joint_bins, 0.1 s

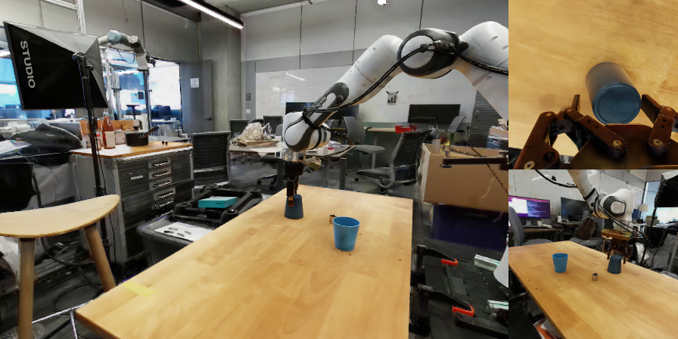R joints -10 39 -3 -96 4 135 -31, 661 -151 53, 0 1 -100, -27 96 1, 87. Camera 252 812 400, 51 -84 -20, -86 -52 0

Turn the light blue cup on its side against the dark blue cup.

128 123 128 127 127 124 128 255
